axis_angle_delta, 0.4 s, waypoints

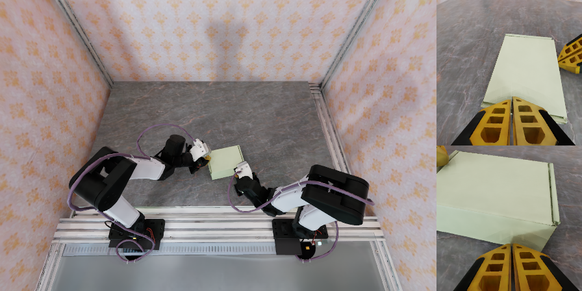R 212 -88 12, 74 32 -59, 43 -90 6, 0. L 277 44 53, 33 -78 -54, -92 -39 0, 0. Camera -111 2 851, 49 0 -87, 0 -100 0

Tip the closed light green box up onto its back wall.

right position: 1.1 1.1 0.7; rotation: 0.64 -0.25 -0.73 3.8
left position: 0.0 0.1 0.0; rotation: 0.57 0.73 0.38 0.3
